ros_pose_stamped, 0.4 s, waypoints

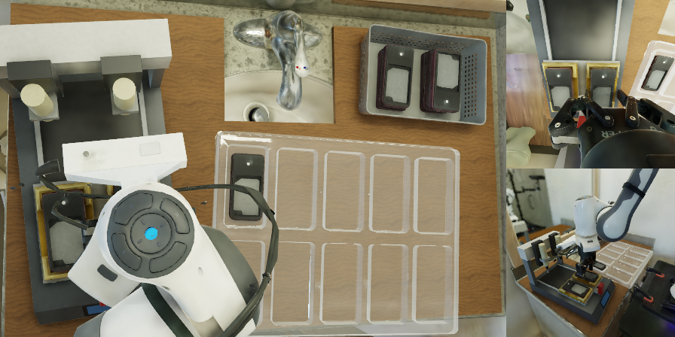R 411 218 98, 0 0 -100, 18 -98 0, 70. Camera 435 236 868, 8 -23 -97, 6 -97 23
pose: {position: {x: 0.4108, y: 0.2177, z: 0.0984}, orientation: {x: -0.996, y: -0.091, z: 0.001, w: 0.002}}
gripper: {position: 0.0696}

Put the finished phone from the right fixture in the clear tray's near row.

pose: {position: {x: 0.4123, y: 0.2194, z: 0.0982}, orientation: {x: -0.996, y: -0.094, z: 0.003, w: 0.001}}
gripper: {position: 0.0689}
